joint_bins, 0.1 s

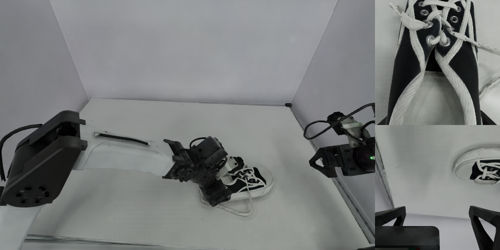R joints 9 48 52 -59 0 -1, 223 -364 212, 56 10 -82, -18 98 -1, 93. L joints -64 128 91 -18 4 2, 237 -101 51, 19 -54 -82, -93 -37 3, 77. Camera -89 3 594, 75 1 -66, 2 -100 1

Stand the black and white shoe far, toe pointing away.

128 128 128 128 128 128 255 129 127 127 129 126 126 100
